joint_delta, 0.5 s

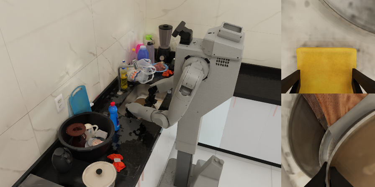R joints -3 -42 39 93 39 -36 59, 420 -272 82, 12 -2 -99, 99 -11 12, 4. L joints 15 -3 -29 -57 -53 33 56, 524 -70 29, 7 -25 -96, -96 -27 0, 68. Camera -195 1475 1504, 31 -76 -56, -93 -38 0

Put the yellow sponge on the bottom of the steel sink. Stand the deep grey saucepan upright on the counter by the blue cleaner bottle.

R500500500500500500500496 L505505490500515504497458
